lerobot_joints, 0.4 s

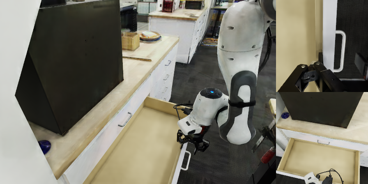R joints -4 63 -6 -127 -21 195 -75, 425 -47 -198, 6 0 -100, -100 1 -6, 60. Camera 446 483 467, 35 -75 -57, -91 -42 0
{"j1.pos": -4.0, "j2.pos": 62.8, "j3.pos": -5.7, "j4.pos": -127.1, "j5.pos": -20.5, "j6.pos": 195.5, "j7.pos": -75.5, "grip.pos": 69}

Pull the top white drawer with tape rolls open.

{"j1.pos": -2.5, "j2.pos": 54.3, "j3.pos": -7.3, "j4.pos": -132.8, "j5.pos": -20.5, "j6.pos": 200.3, "j7.pos": -75.4, "grip.pos": 29}
